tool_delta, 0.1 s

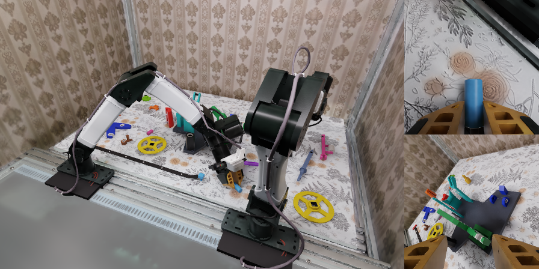R 210 381 712, -52 33 79, 76 59 26, 40. L 107 585 543, 39 69 -61, -85 3 -52, 15. Camera 598, 0 58 82, 100 0 0

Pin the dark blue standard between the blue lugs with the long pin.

R508518524500506521499 L500500500500500500485
